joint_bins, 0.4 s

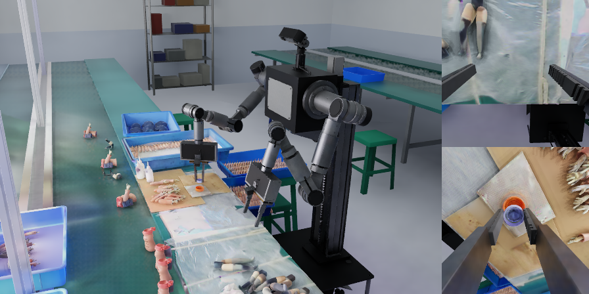R joints 148 -113 -95 -54 -8 114 -41, 427 -89 66, 0 0 -100, 87 -49 0, 25. L joints -109 -85 106 -133 -10 134 -23, 389 397 125, 28 -2 -96, 0 -100 2, 92. Camera 943 1614 869, -32 -88 -34, -94 34 0

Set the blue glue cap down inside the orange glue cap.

125 128 128 130 127 123 129 0 128 128 128 128 128 128 128 255
